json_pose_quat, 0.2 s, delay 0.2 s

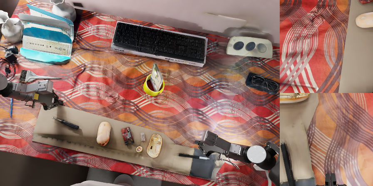R 269 -278 10, 15 52 -84, 97 -25 1, 0. L 333 345 9, 11 -58 -81, -98 -17 0, 0. Camera 156 18 850, 33 -1 -95, 17 -98 7
{"right": {"position": [0.269, -0.278, 0.010], "rotation": [0.167, -0.758, -0.588, -0.226], "gripper": 0.000}, "left": {"position": [0.333, 0.345, 0.009], "rotation": [0.199, 0.728, -0.611, 0.239], "gripper": 0.000}}

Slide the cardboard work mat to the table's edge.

{"right": {"position": [0.250, -0.279, 0.009], "rotation": [0.170, -0.759, -0.587, -0.223]}, "left": {"position": [0.310, 0.346, 0.008], "rotation": [0.201, 0.728, -0.612, 0.235]}}
